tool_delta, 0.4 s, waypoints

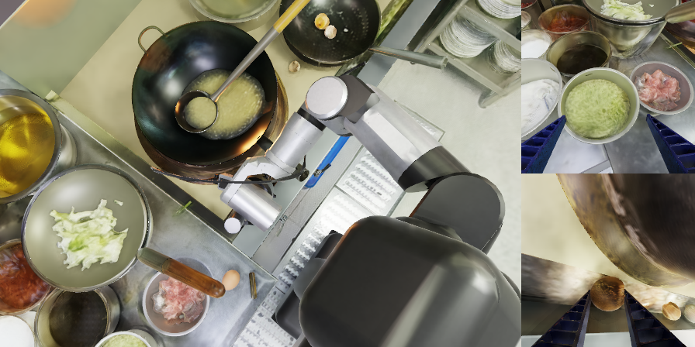R 7 988 194, 4 93 36, 15 -36 92, 42. L -273 807 -314, -42 59 69, 85 0 52, 103. Camera 981, 0 98 21, 100 0 0

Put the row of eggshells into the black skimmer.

R504502461498501496497
